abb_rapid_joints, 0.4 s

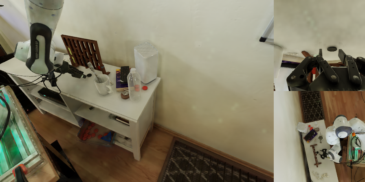R joints -24 59 42 -140 -144 112 143, 439 183 35, 67 -13 -73, 16 99 -3, 49. Camera 182 -577 570, 50 52 -70, 69 -72 -4
MoveAbsJ [-23.9,59.4,42.2,-139.5,-144.0,111.9,143.5], vmax, fine, tool0;
g_MoveTo 49.0;

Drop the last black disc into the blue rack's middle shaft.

MoveAbsJ [-23.4,61.8,41.5,-136.7,-147.1,112.2,145.0], vmax, fine, tool0;
g_MoveTo 48.9;
